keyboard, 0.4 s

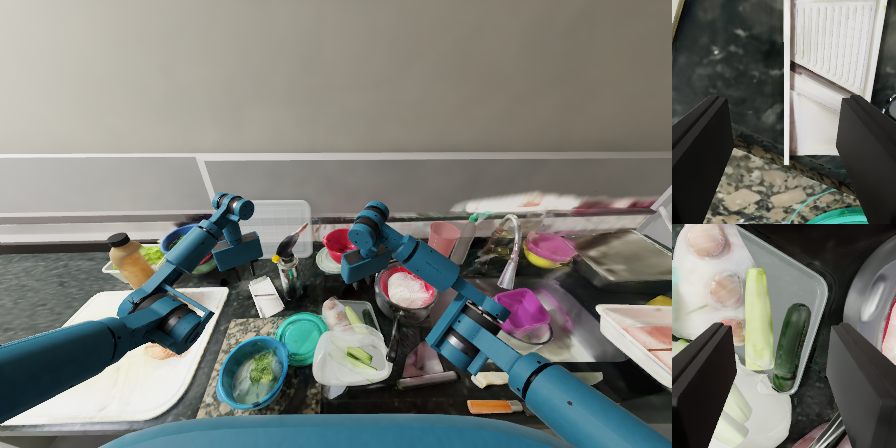R 90 572 483, -2 99 16, 90 -5 43, 38. L -314 625 561, 0 100 0, 85 0 52, 43. Base. Camera 763, 1 58 81, 100 -1 0

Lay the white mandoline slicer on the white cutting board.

R> x1 L> d1 f43 w9 B 1 0 0.0
